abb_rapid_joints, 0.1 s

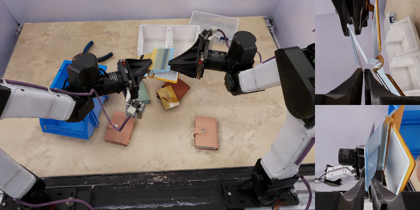R joints 9 103 42 61 -66 90, 329 -78 201, 25 97 0, -2 0 -100, 8. L joints -33 94 36 50 38 98, 334 -6 191, 32 -94 -11, 0 11 -99, 1. Camera -119 -15 702, 53 -2 -85, -4 -100 0
T_ROB_R: MoveAbsJ [9.0,103.4,42.1,61.1,-66.4,90.4], vmax, fine, tool0;
T_ROB_R: g_MoveTo 8.3;
T_ROB_L: MoveAbsJ [-33.3,94.1,36.3,50.1,37.6,97.9], vmax, fine, tool0;
T_ROB_L: g_MoveTo 1.4;

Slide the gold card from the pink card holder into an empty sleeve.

T_ROB_R: g_MoveTo 4.7;
T_ROB_L: MoveAbsJ [-34.3,95.0,36.6,51.4,36.1,96.7], vmax, fine, tool0;
T_ROB_L: g_MoveTo 0.5;
